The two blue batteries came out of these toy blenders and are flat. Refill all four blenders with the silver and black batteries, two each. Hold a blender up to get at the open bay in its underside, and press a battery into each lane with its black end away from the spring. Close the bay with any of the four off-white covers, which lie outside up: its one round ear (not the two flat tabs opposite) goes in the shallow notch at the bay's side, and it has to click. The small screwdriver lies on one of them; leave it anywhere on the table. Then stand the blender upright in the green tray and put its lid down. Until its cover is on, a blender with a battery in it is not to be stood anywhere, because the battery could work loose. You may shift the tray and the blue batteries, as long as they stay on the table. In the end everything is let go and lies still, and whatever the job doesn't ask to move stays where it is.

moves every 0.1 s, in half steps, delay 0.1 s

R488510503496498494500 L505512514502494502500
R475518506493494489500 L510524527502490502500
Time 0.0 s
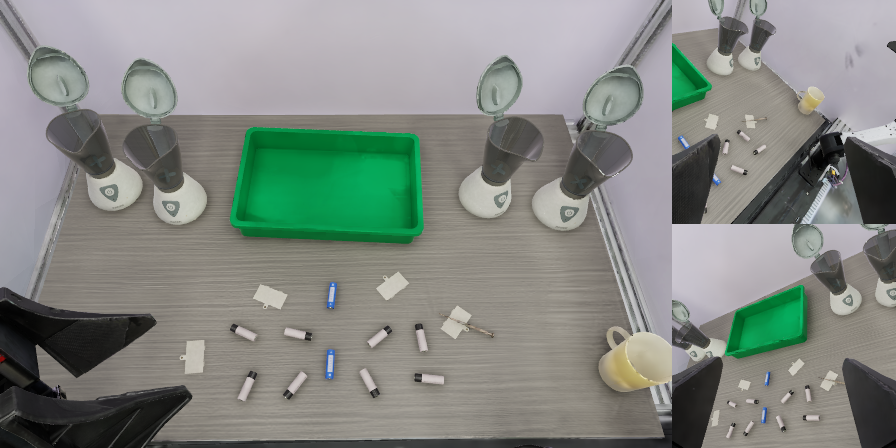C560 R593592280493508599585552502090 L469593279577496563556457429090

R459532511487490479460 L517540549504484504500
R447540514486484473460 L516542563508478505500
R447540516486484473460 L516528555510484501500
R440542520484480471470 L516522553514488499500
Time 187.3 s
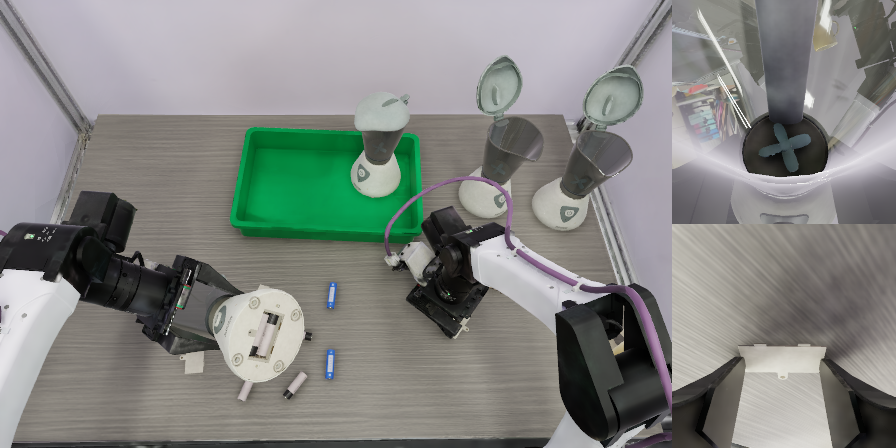C560 R558708324497600501562500579056 L471646303574568498532468589060

R480426505501512508490 L496506530506494494490
R460422505503524516490 L490510555513490491490
R446418500500536522490 L482516579517486487490
R434416495500544526490 L477522595517482485490
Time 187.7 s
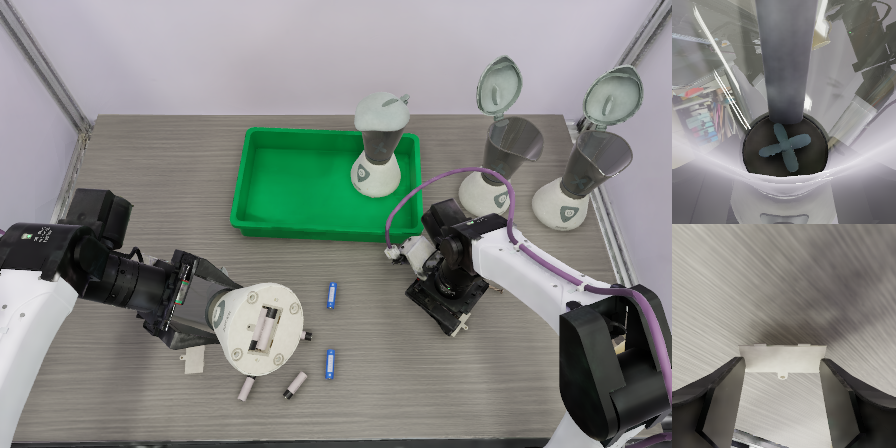C560 R556703324494600499568505574056 L470646307576565505528461588060

R424416493498546528490 L475528602519482485490
R418414492498548528490 L475530600521482489490
R418414492496548528490 L475532598521482491490
R418410494496550530490 L477532597520480495490
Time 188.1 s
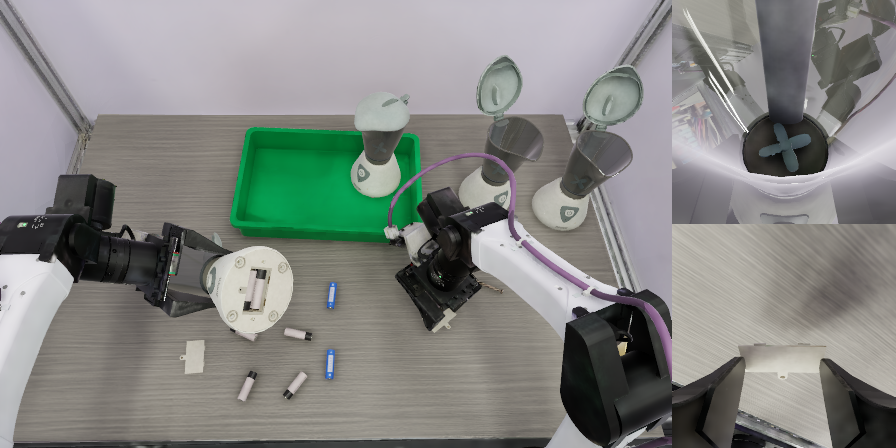C560 R546697324483599499581515557056 L466647321578560519518450585060

R420408494496550530490 L477532599520480499490
R420402496494550530490 L483528597520478501490
R420398498494550530490 L489524597520476505490
R420394500494550530490 L495518594518470505490
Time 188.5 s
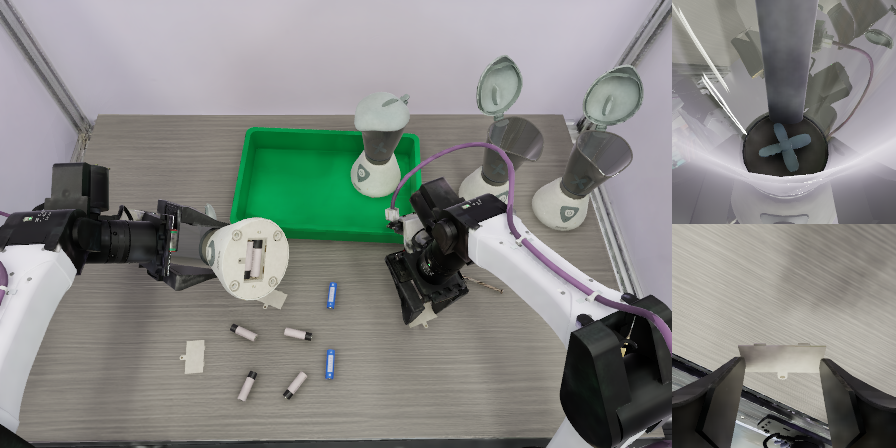C560 R537690323473596499589526537056 L465648333577556531510441580060

R420394500494550530490 L502518592516468507490
R422390501494548530490 L506516587514466501490
R422386502494548532490 L512508581512466497490
R423384505494548532490 L511502575513468489490
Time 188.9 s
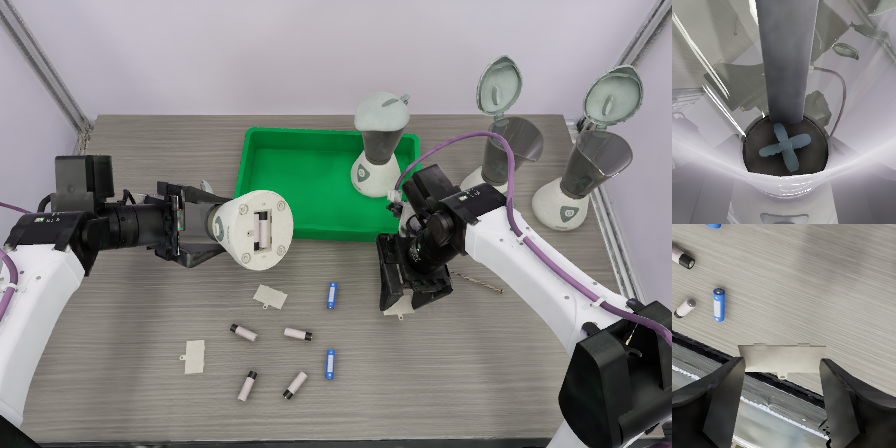C560 R527681324463593501592537515056 L466648342574552542501436577060

R425382505494548532490 L507494569513468485490
R427380505494546532490 L504488560514472479490
R427380507494546534490 L500484552516474477490
R429376509492546533490 L499484542515480483490
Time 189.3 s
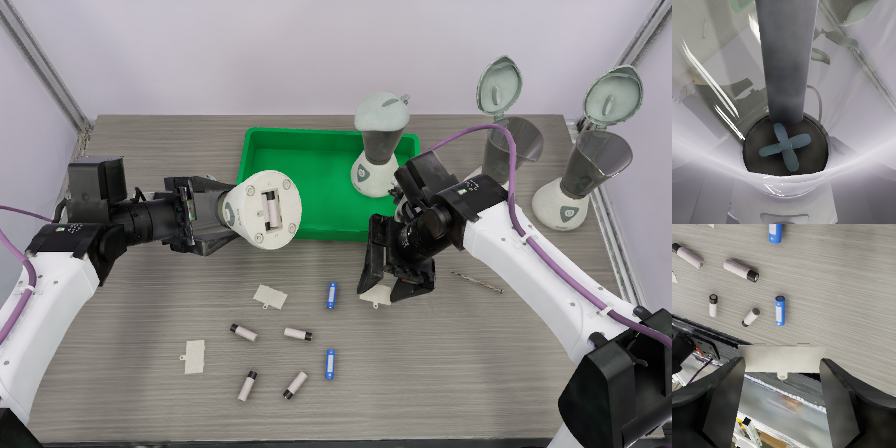C560 R517672325454589505588546492056 L468648348574545550487437577060

R431374511492546533490 L498482532515486491490
R431370515493544536490 L498480524516490497490
R435372515493544536490 L499486520514492499490
R439374516493544536490 L499490516514492501490
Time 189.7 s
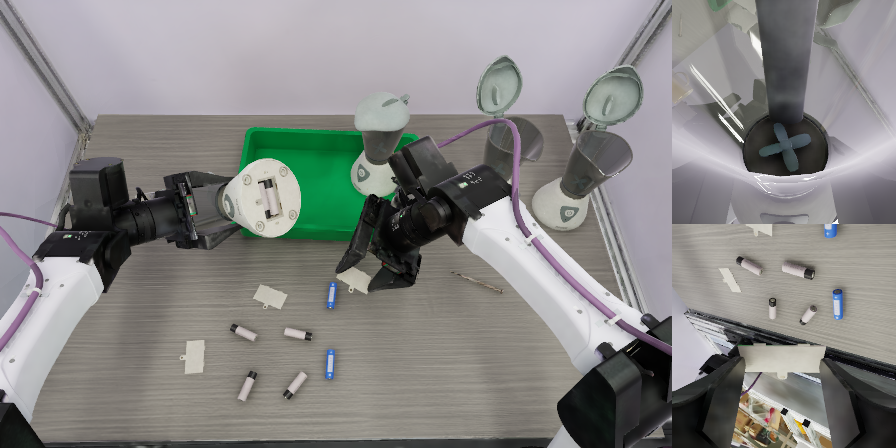C560 R509662327447584509579553470056 L468647350574541553481437575060

R443370518493544536490 L499492514512494501490
R446366520495544538490 L499494514512494501490
R448360522495544538490 L497494512510494503490
R454360521495544538490 L495494512510494503490
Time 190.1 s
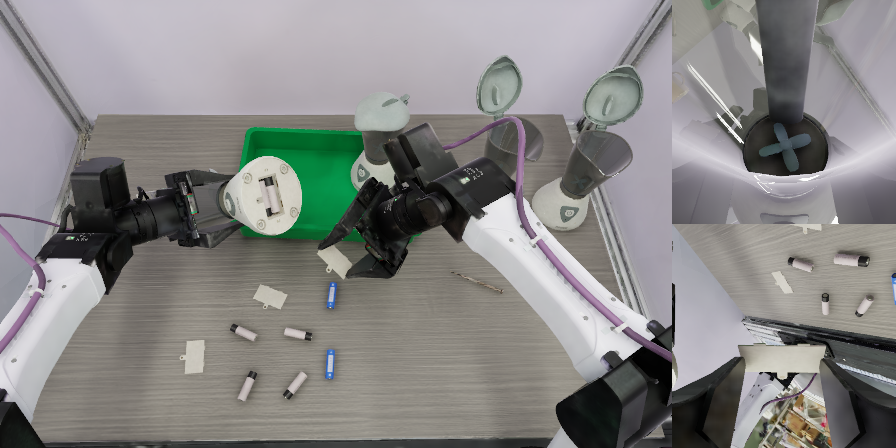C560 R502653331441579515564558450056 L468646351574539555480435573060

R456356521497544540490 L495494508506496502490
R460362521497542538490 L496496506
R465370520499538536490
R471376516502534532490
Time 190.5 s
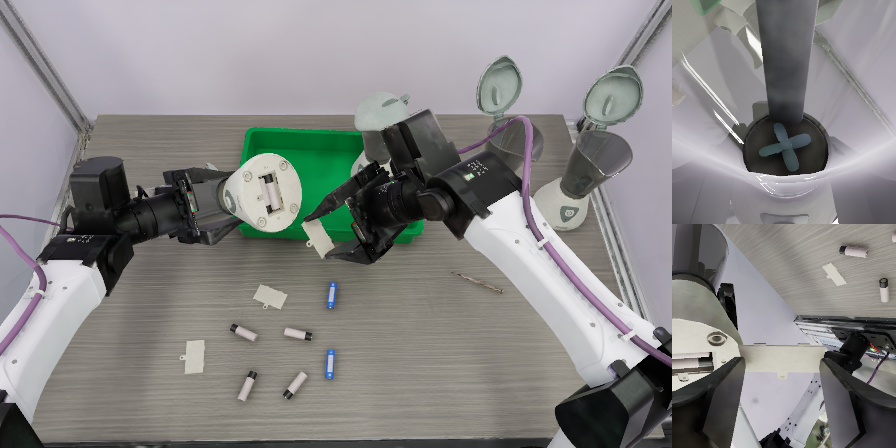C560 R496642334435573522546560435056 L468646352573538557479433571060

R471394518506528528490
R473412516508522523490
R475422516511518521490
R475426516513514519490
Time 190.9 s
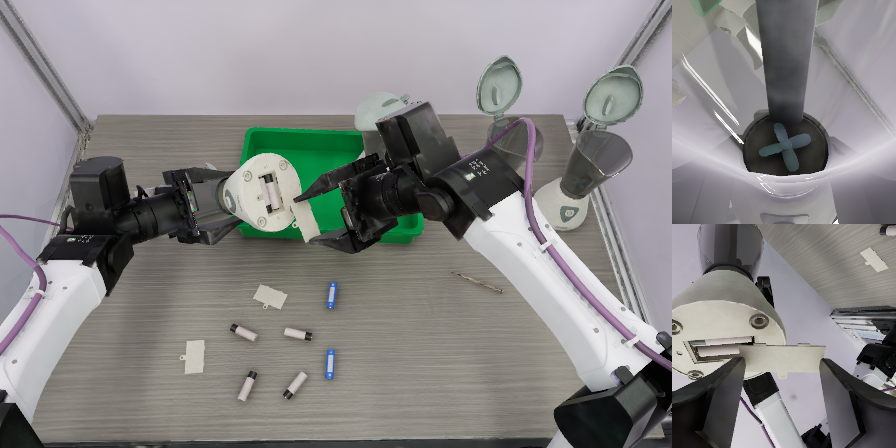C560 R493637336432569526534560428056 L468646352573538557479433571060

R477432516513514517490
R477436516513512515490
R475440516513512515490
R477442516513510513490
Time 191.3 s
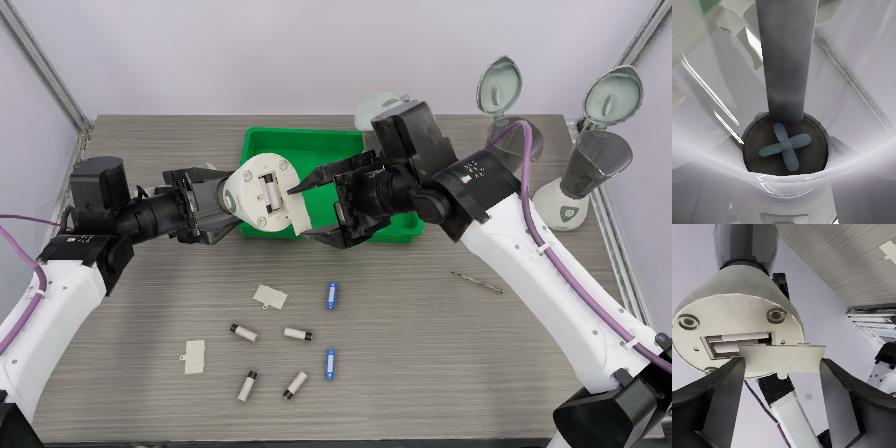C560 R490635337431567528528561426056 L468646352573538557479433571060

R481446515513508511490
R485448513513506509490
R489448509513506509490
R491448507513504509490
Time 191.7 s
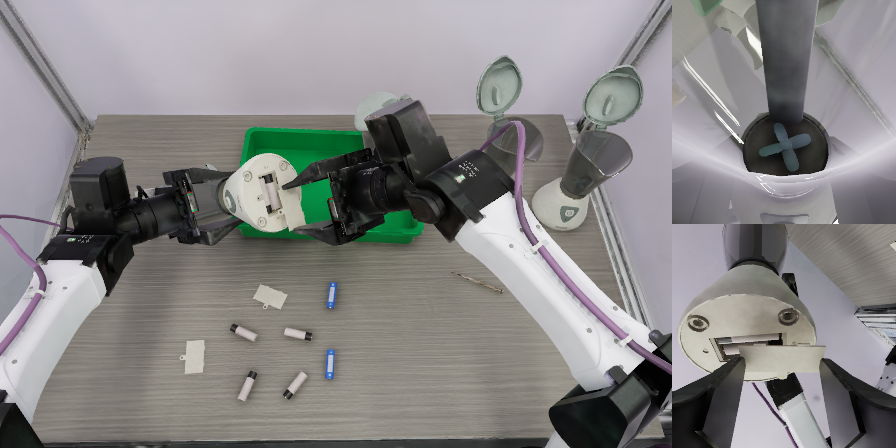C560 R489635339431566530526561425056 L468646352573539557479433572060

R492450505513504509490
R492448505515504509490
R494454504514504507490
R498466502510502505490
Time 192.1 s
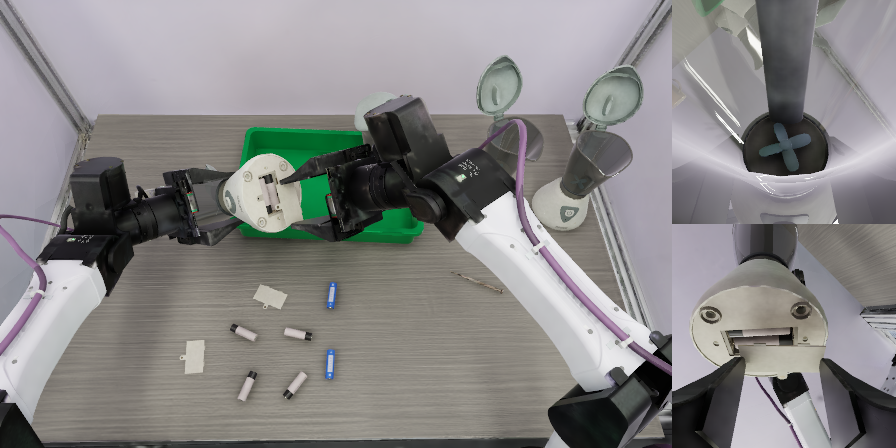C560 R488631339430563532524564427056 L468646352573539557479434572060

R502478500506502504490
R504486498
R504492496
R506494496
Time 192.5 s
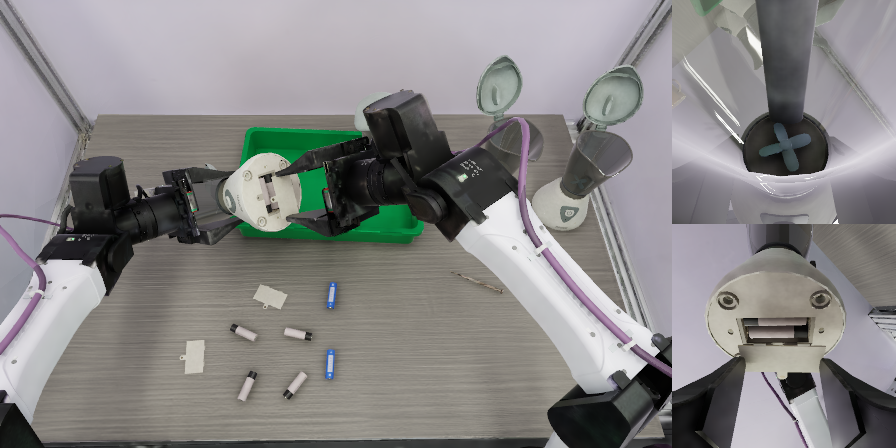C560 R487629340429561534522566428056 L468646352573538557479433572060

R506496494
R504498494
R504500496
R502508498
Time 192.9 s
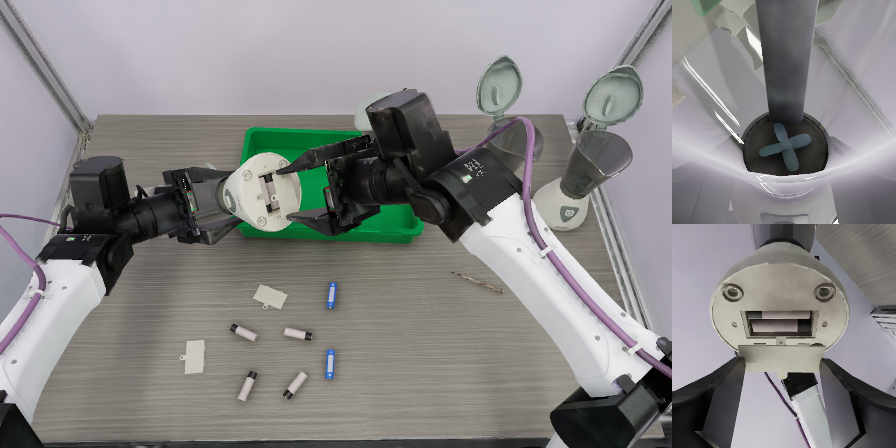C560 R487627339428560535522567429056 L468646352573538557479433572060

R502512500
R500514502
R500512502
R500510502
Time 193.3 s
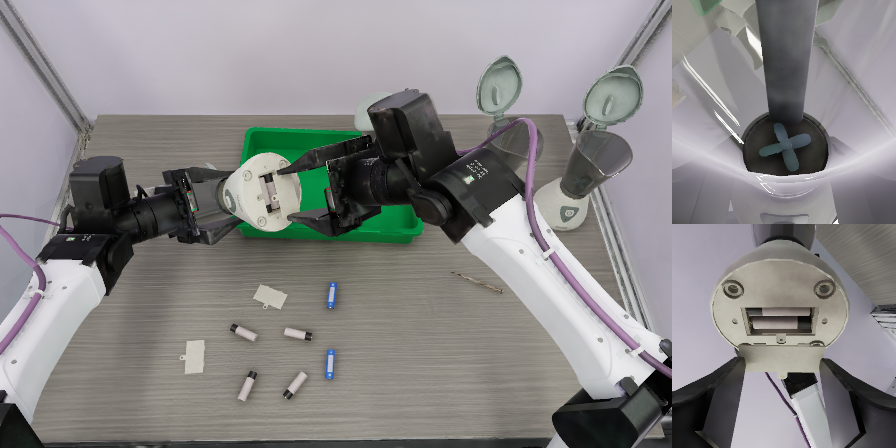C560 R488627339428560535522567429056 L468646352573538557479433571060

R500510502
R500508502
R500506502
R500504502
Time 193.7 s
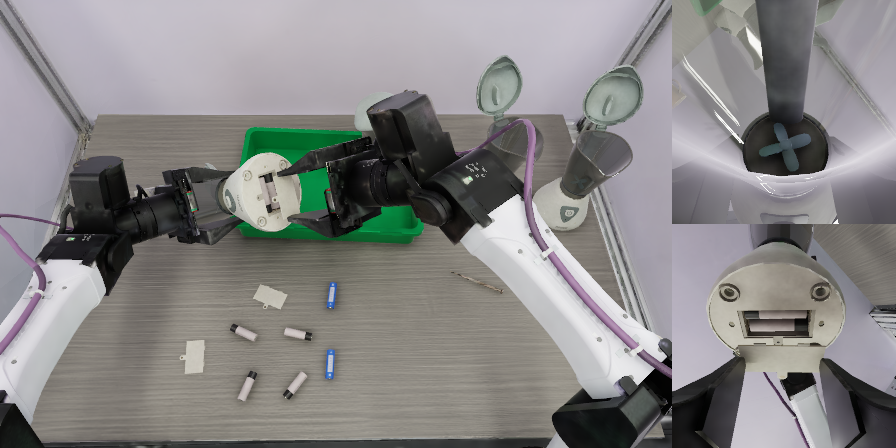C560 R488628339429561535522567429056 L468646352573538557479433571060

R500504502
R496506506
R491508507502500498490
R487508509
R485510513
R479512517502500496490
R477512516
R479506513
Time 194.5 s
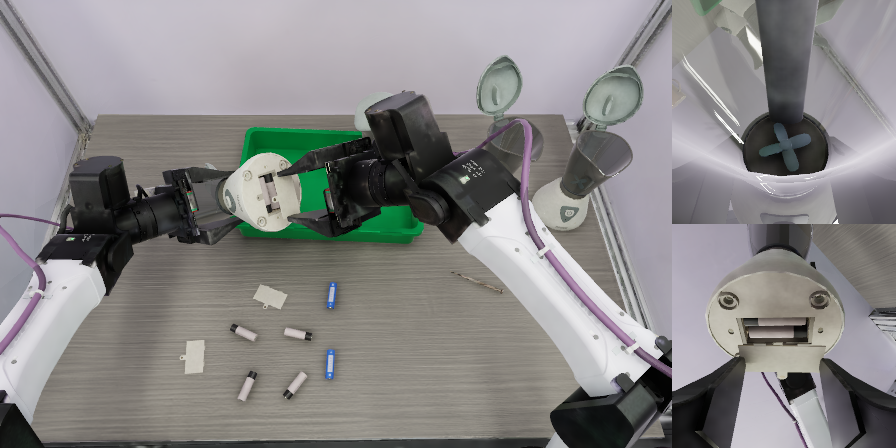C560 R487630341430562535522566428056 L468646352573538557479433571060

R484494505
R486486503506498502490
R488484501506498502490
R488484501506498502490
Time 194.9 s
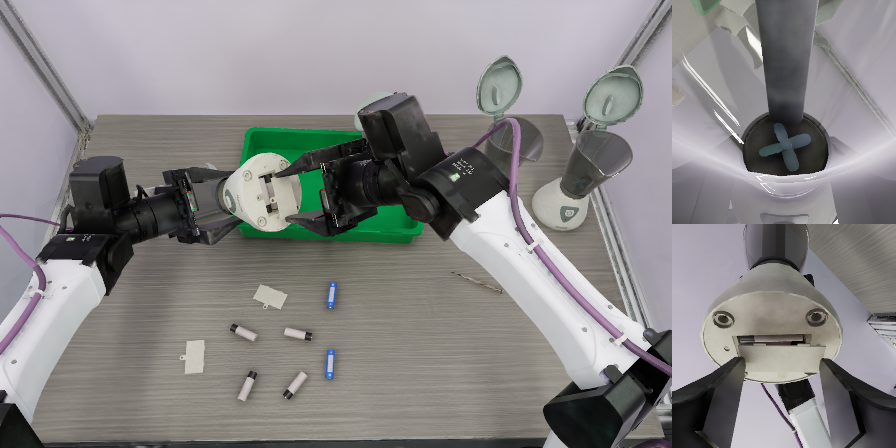C560 R486631341431563535523565428056 L468646352573538557479433571060

R488486501
R492494503
R496502504
R498506504
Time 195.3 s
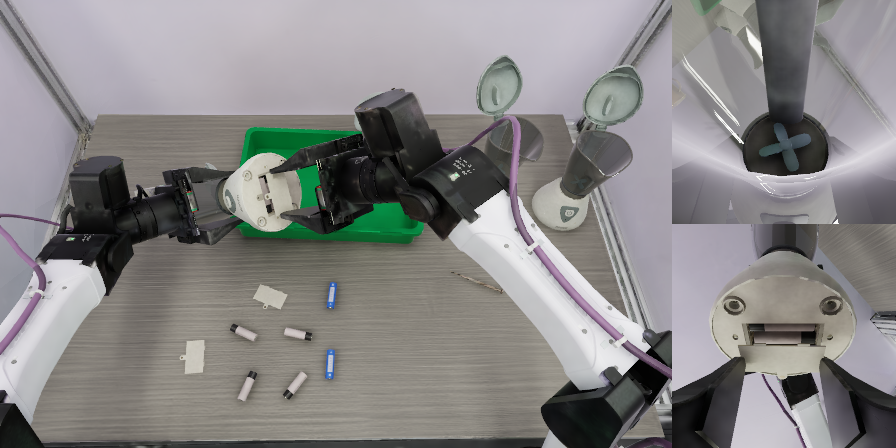C560 R485629341430561536523567429056 L468646352573538557479433571060

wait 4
R500500498
R498502500
R496502500
R496504500
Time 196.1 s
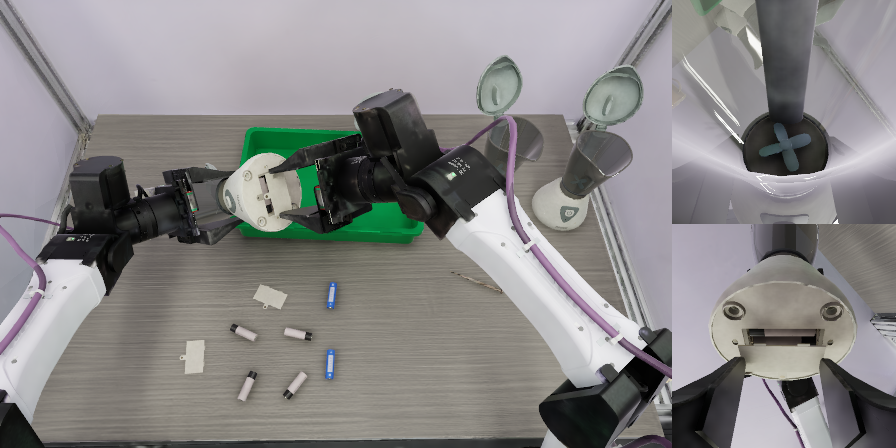C560 R485630342430561536523567430056 L468646352573538557479433572060

R496506500
R494506500
R494508500
R494508500
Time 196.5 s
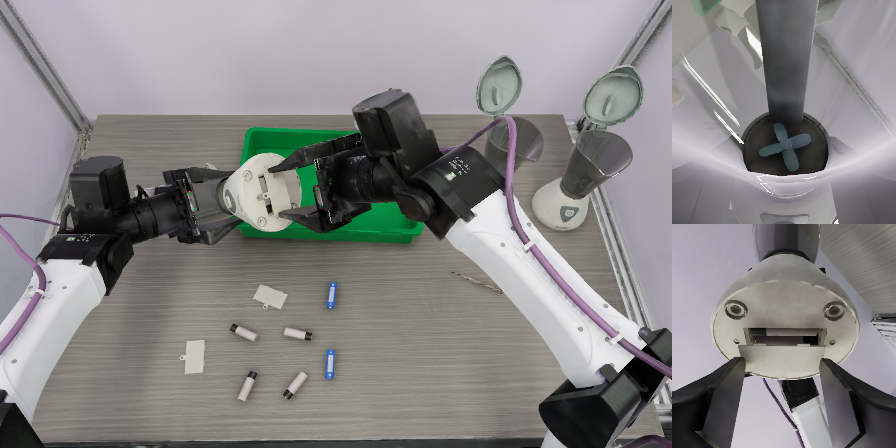C560 R484630342430561536523568430056 L468646352573538557479433572060

R494510502
R496510502
R494510502
R494508502
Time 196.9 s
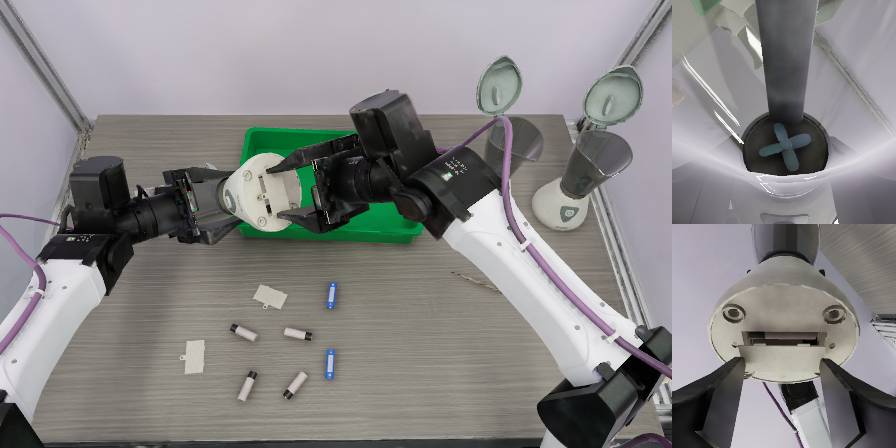C560 R484630342430561536523568430056 L468646352573538557479433572060

R492510501
R490512503
R488514505
R484512505
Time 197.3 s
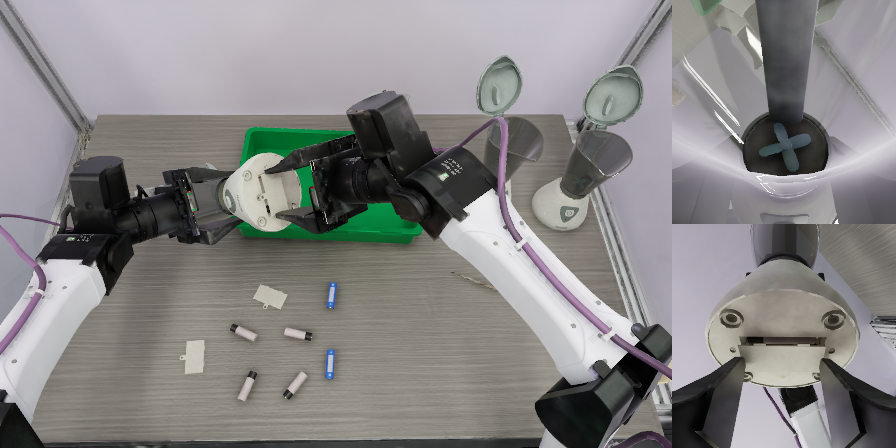C560 R483632342430562536523568430056 L468646352573538557479433572060

R486510505
R486510505
R488510503
R490508501 L504498498
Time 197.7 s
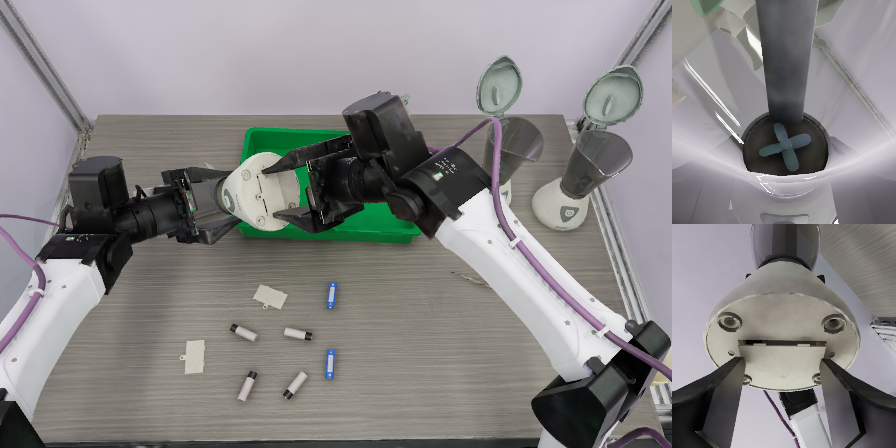C560 R482632343430561536523568430056 L467646352573539557479433572060

R490508501 L504498498
R490508501 L502498498
R490508501 L502498498
R492508499 L504498496
R494504500 L504498496
R494504498 L504498496
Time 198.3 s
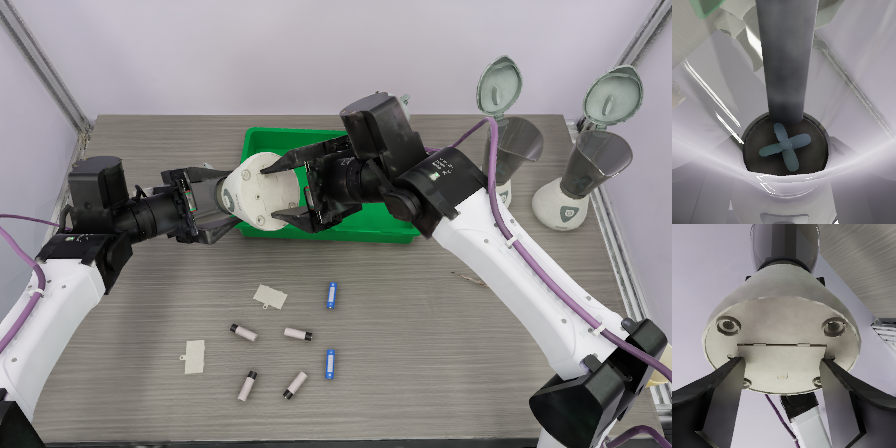C560 R481633343430562537523568430056 L467646353572539557479433571060

R494504498 L504498496
R494504498 L504498496
R498500496500500498490 L504498496
R500498494502502494490 L504498496
R500498494502502494514 L504498496
R500498494502502496509 L504498496
R500500496500500498508 L504498496
R502504494 L502498496
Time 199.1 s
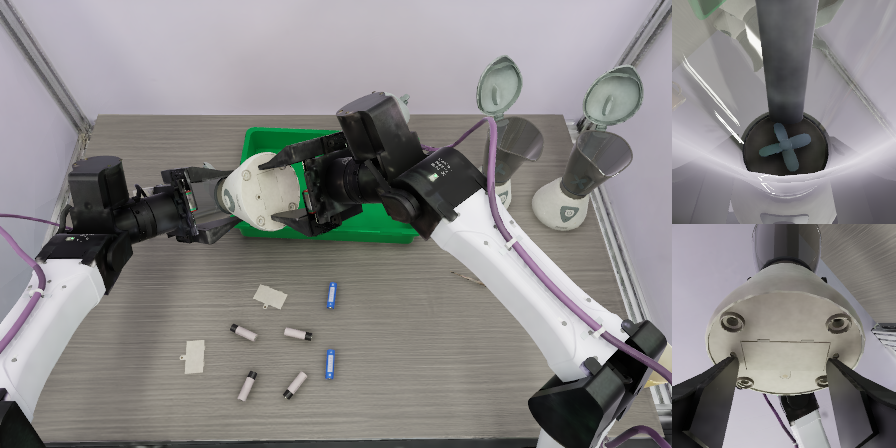C560 R481632343432562539523568431066 L467646353572539557479433571060

R502504494 L502498496
R502504494 L502498496
R509498493 L502498496
R517492489 L502498496
R521488487 L502498496
R527484484 L502498496
R531486488496498502500
R531488492494496506500
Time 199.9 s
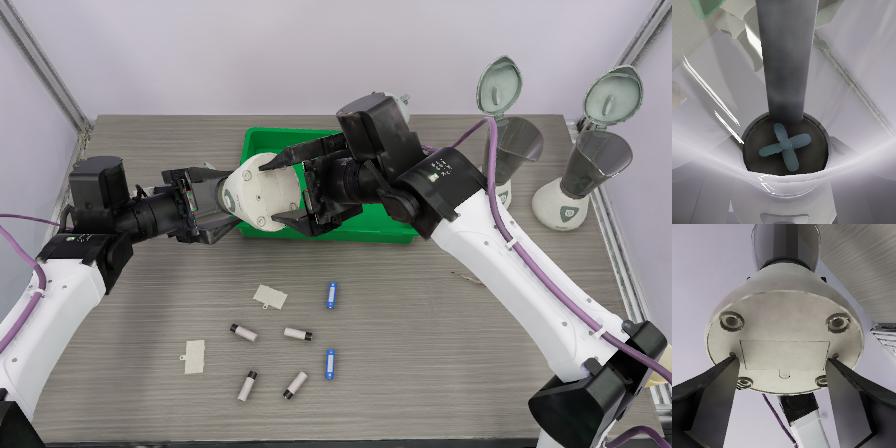C560 R482632343432563538523568430065 L468646352573539557480433571060

R528488494496496506463
R525488492496496506463 L496500500
R523488494498498504473 L494500500
R522490496 L496502502
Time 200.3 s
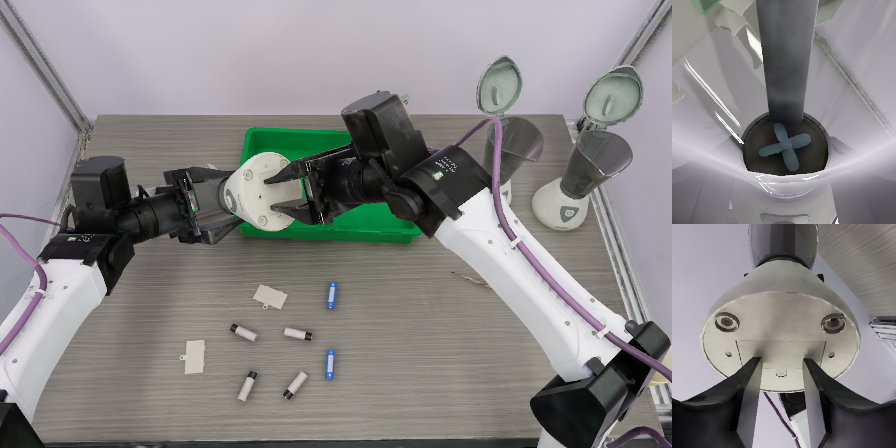C560 R482632342430562536524567430028 L468646352573538557479434572060

R522490496 L496502502
R520492495 L496504502
R500500500 L494504504
R500500500500500500500 L494506504
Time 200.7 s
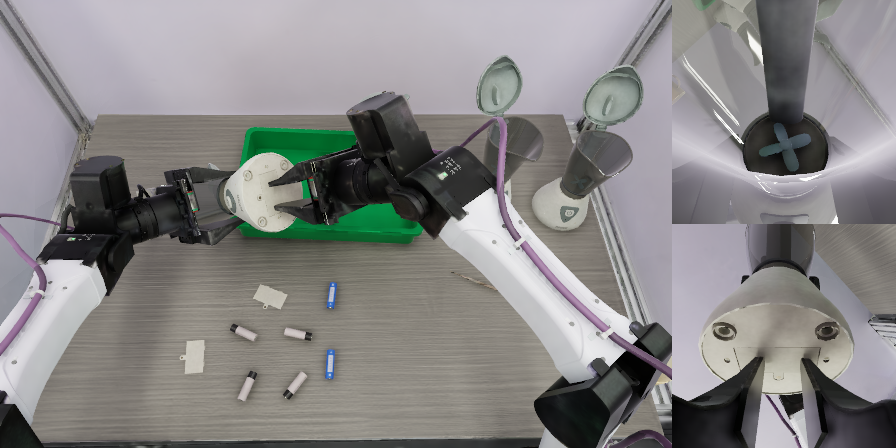C560 R484632342430562535523566429028 L469645352574537556479434572060

R496502500 L494508506
L494508506
R496504500 L494508506
R494502500 L496506506
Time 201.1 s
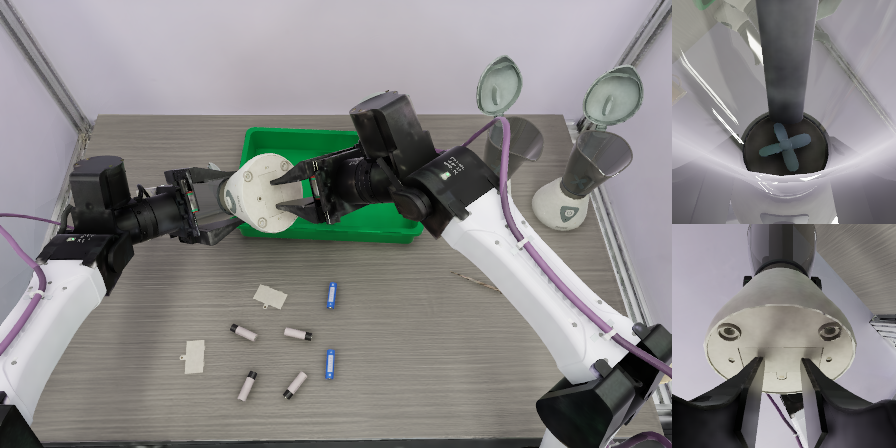C560 R484632342430562536523566429028 L469645351574537556480433572060

R490502499 L496506504
R484508505 L498506504
R477514510 L498506504
R469522514 L498506504
R459528519 L498506504
R461526517 L498506502
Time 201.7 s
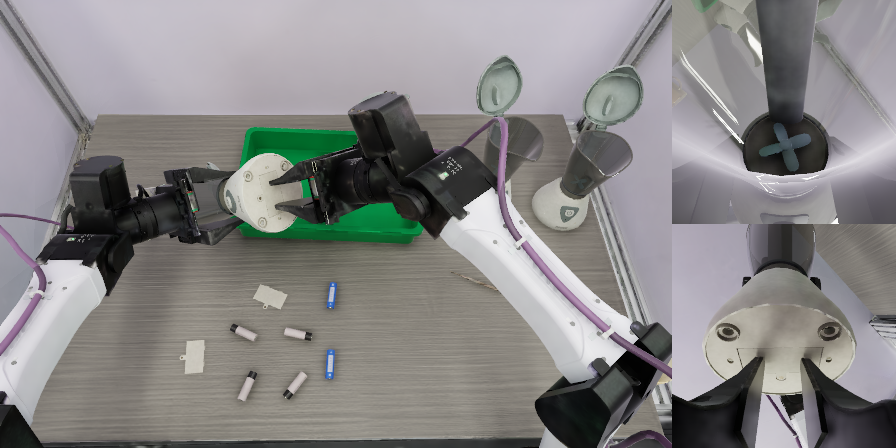C560 R483633343430562535523567429028 L468645352573538557479433571060

R465522516
R469518510 L506500496
R472516506 L508496495
R488504499 L508496495
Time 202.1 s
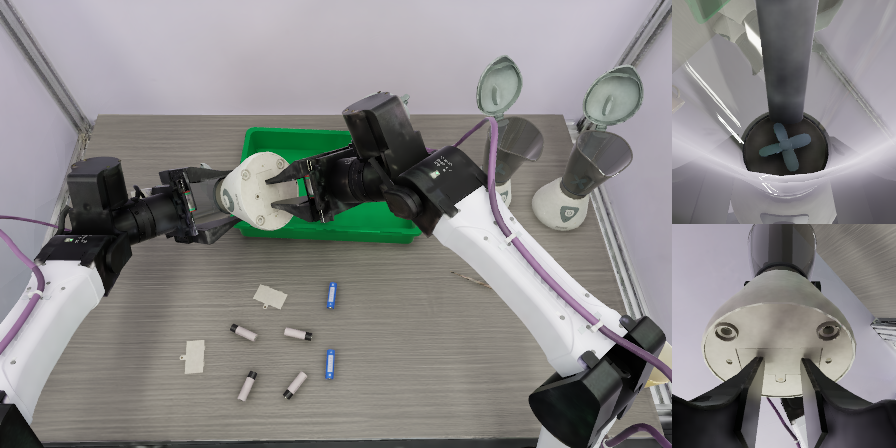C560 R482634344430562535523567429028 L467646353571539558479433571060

R503492492 L508496495
R515484487 L508496495
R525476482 L508496495
R533470480498500498536 L506496494
R536468478500500500536
R529476484500500498526 L494500506
R519486487 L491502507500494502490
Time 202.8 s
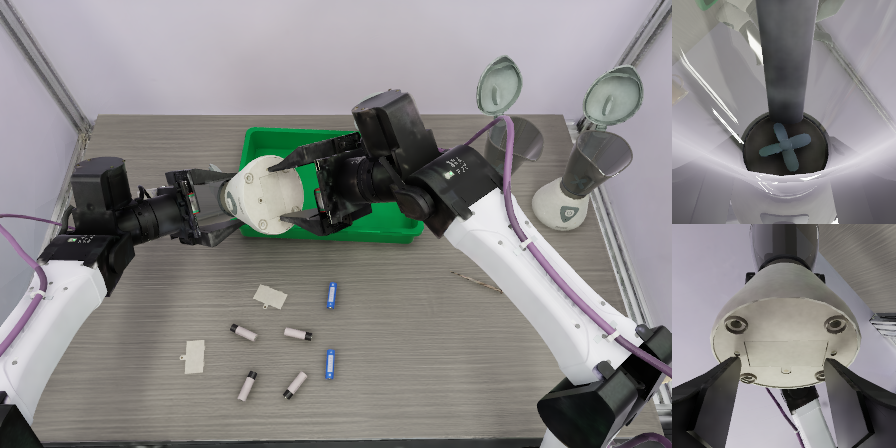C560 R486629342430561536522567429064 L469645351574538555480433572060

R511498489 L491502509500494502490
R507504492 L491502507500494502490
R505504492 L491502507500494502490
R504502494 L493502508
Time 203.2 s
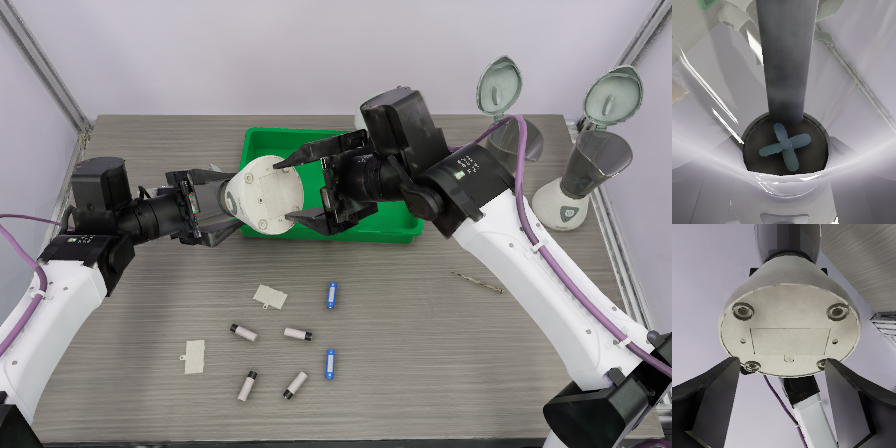C560 R486629341430562536523567429064 L469645351574538555480433572060

R504502494 L496502506
R502500496 L498502506
R502496498 L498500504
R500494498
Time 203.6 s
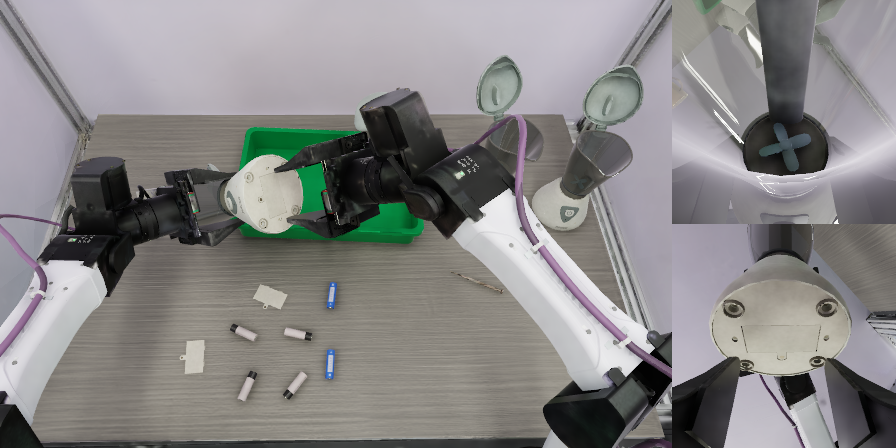C560 R487630341431563535524566429064 L468646352573539557480433572060

R500494500
R500492500
R500492500
R500492500
R500494500
R500494500
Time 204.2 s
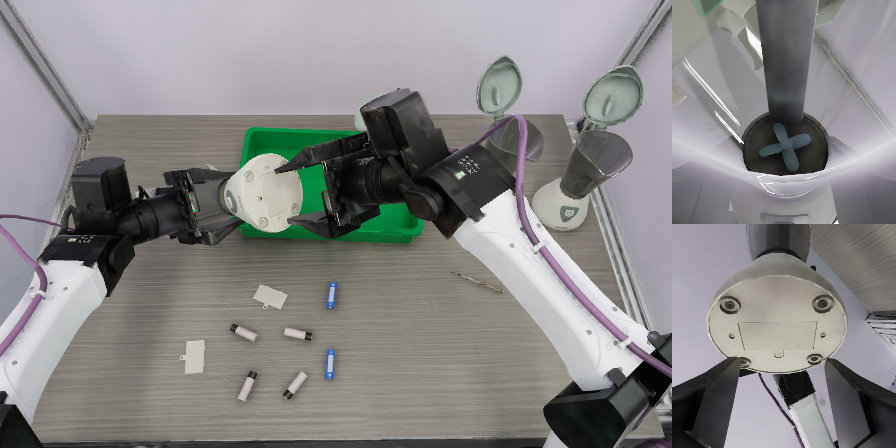C560 R487630340431563535524566429064 L468646352573539557479433572060

R498496502
hold
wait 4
R514492503504500498500 L503502508508504507490
R530488504508500495500 L505504516513506511490
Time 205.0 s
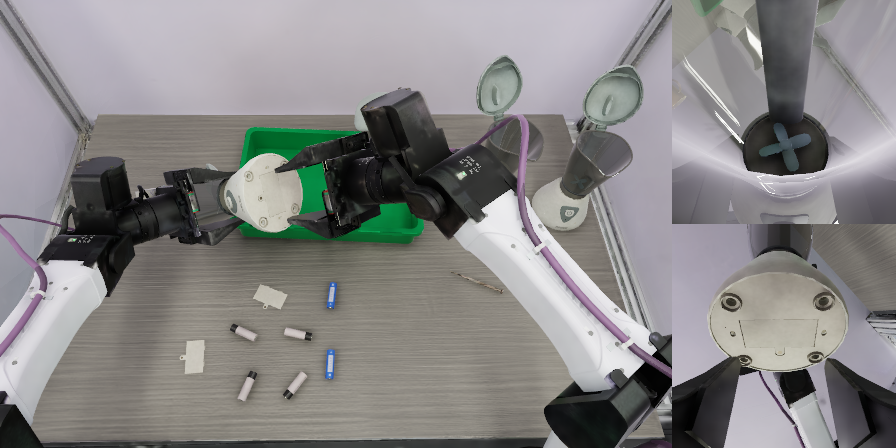C560 R487629340431563535524566429064 L468646352573539557479433572060

R543496515521498487495 L508506533525510520490
R552502526531498480495 L511506549534512528490
R552514536540498473460 L514506559542514535490
R547530543544498467460 L518506559545516537490
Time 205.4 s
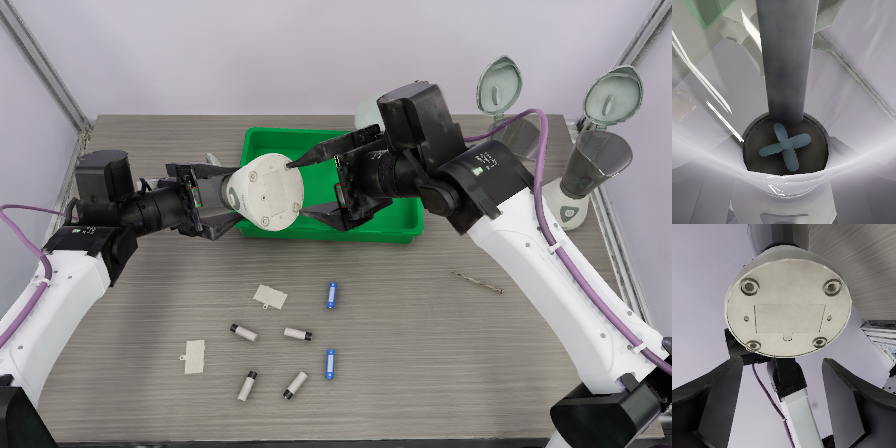C560 R493626343432561541528573437050 L469647357571539558488425565060

R542546553545498463460 L520506558547518539490
R542556561545500461476 L518506557549518540490
R542554565545500461482 L518508557549518540490
R543550567545500461495 L518508557551518540490
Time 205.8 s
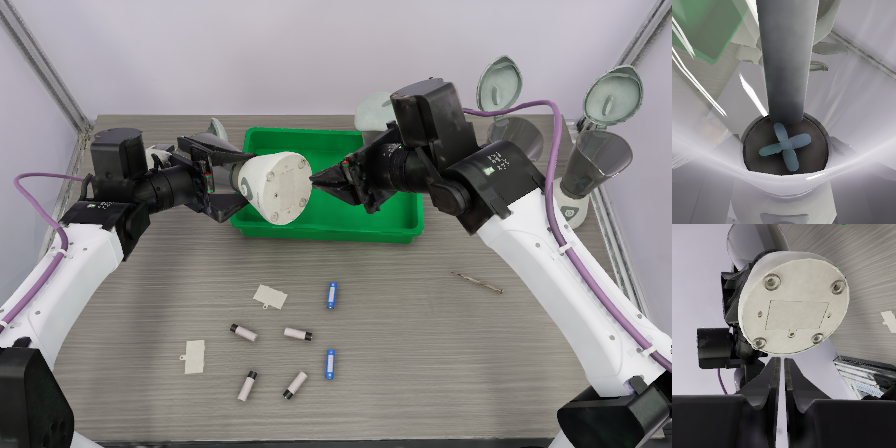C560 R498631349440561551541579454000 L471649365570539560506413549060

R543542567547500461500 L518508559551518540490
R545540569547502459500 L518506559551518540490
R547536569547502459500 L518506559551516540490
R547532569547502459500 L518506559551516540490
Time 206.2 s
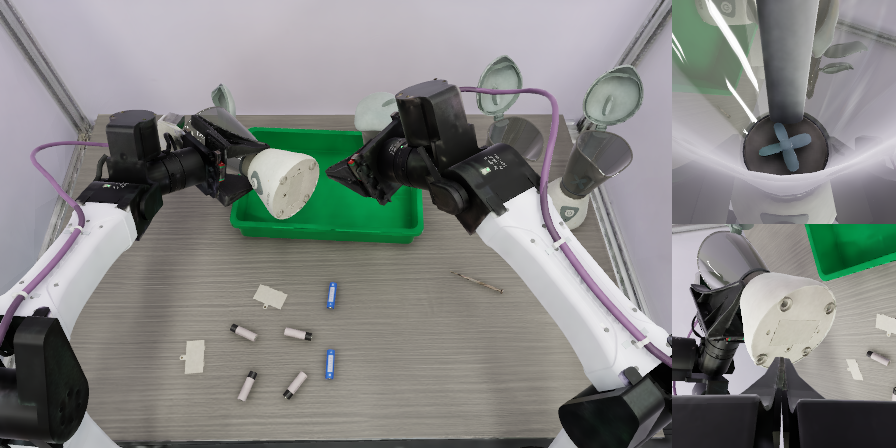C560 R503635357448559562554579471000 L474650373569538562524408529060

R549526570547502459500 L520510560551516540490
R549524570547502459500 L520510562551516542490
R549518570547502461500 L520512562553514542490
R547516569547502461500 L520510562553514542490
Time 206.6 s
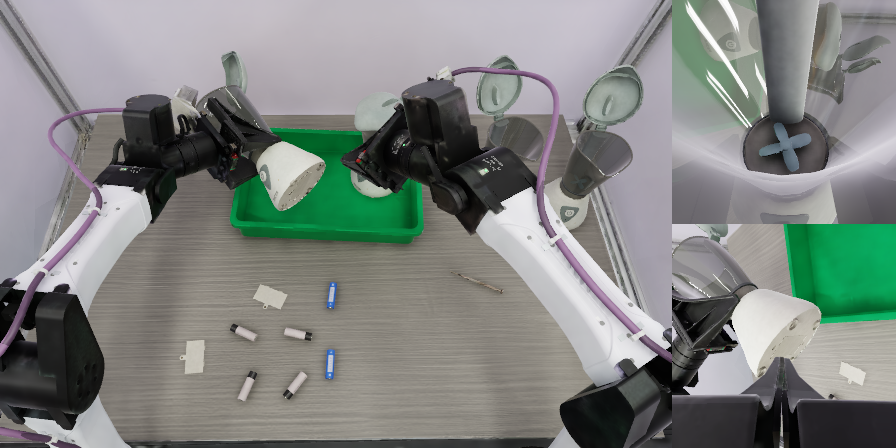C560 R509637365456553573567573488000 L477652380568536563541409508060

R547512569547502461500 L520510562553514540490
R547510567547504461500 L520508562553514540490
R545508567547504461500 L520506562553514540490
R545510567547504459500 L520506560553514540490
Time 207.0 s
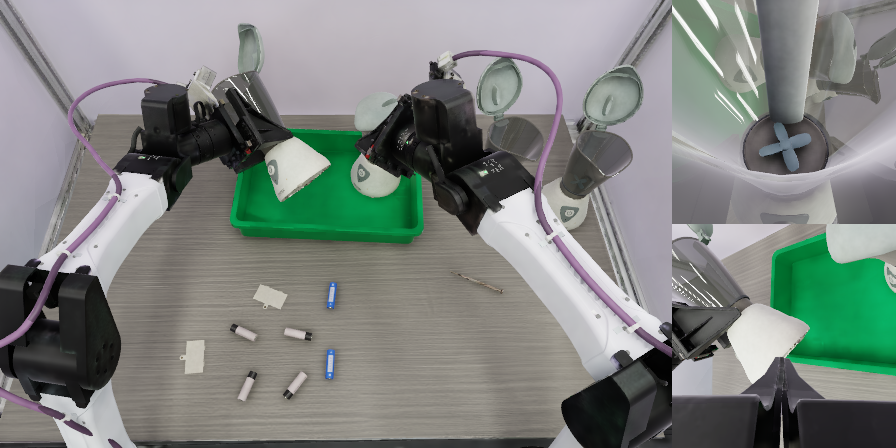C560 R514637373462544582578562503000 L480655387568534565555418486060

R544508565547504459500 L522502558555514540490
R544510565547506459500 L522500556555512540490
R542512563545506459500 L520500556555512540490
R542514563543508459500 L522496556555512538490
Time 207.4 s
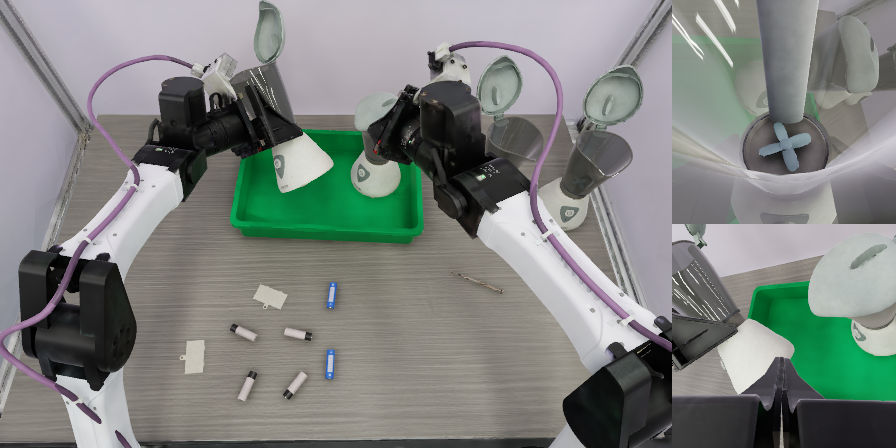C560 R519636380467531589587546516000 L483658394567531567566433465060

R540514561543508459500 L520494554557512538490
R540520561541508459500 L520492554557512538490
R538528559539508459500 L522492552557512538490
R538532559537510458500 L524490552559512538490
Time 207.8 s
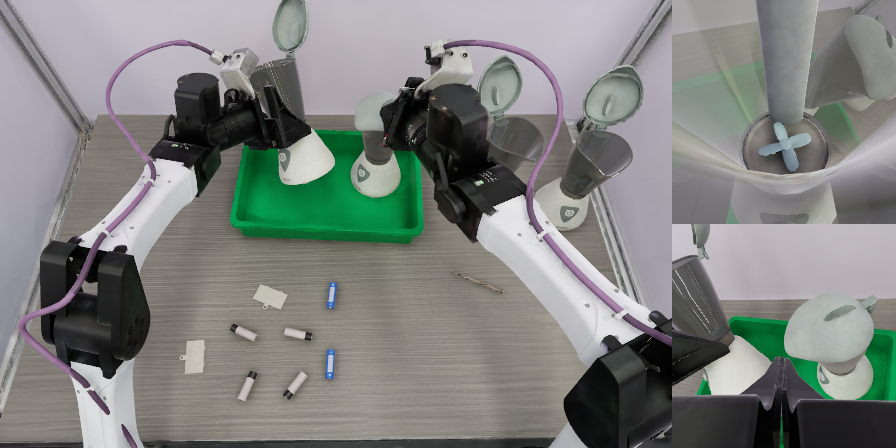C560 R523633387471517594593526525000 L486660400568528568571453448060

R536532555537510458500 L525492550559512538490
R533530548537510460500 L525494548559510538490
R527530538528508470500 L517490539548506529490
R520530527518508479500 L512494535540504523490
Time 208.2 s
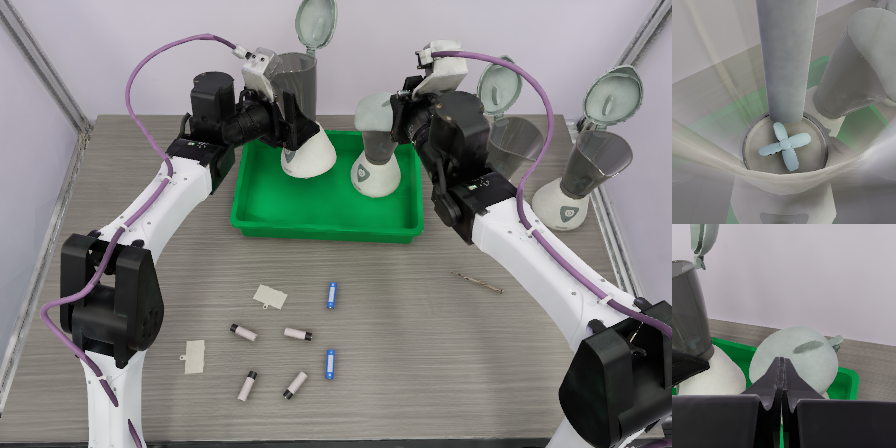C560 R527633392473504596596505527000 L490662404569524568572476435060

R515532519507508488500 L506494528533502516490
R511536515500508494500 L504494528531500514490
R509544513496508496500 L506496526529500512490
R509548513496508496500 L508500525525500512490
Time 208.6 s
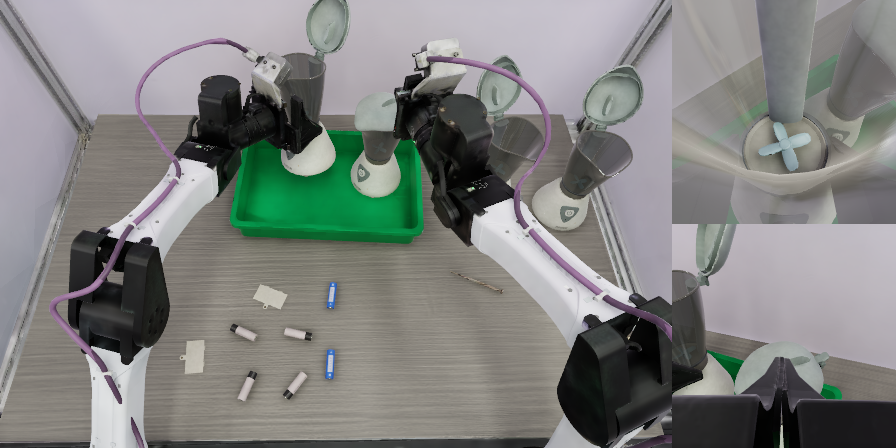C560 R528631393474500597597500526000 L490663406570522568571486431060

R507546511494506496500 L508506523523500512490
R505538508494504498500 L509512521521500512490
R504518504 L507506517519498509490
L505500514518498507490
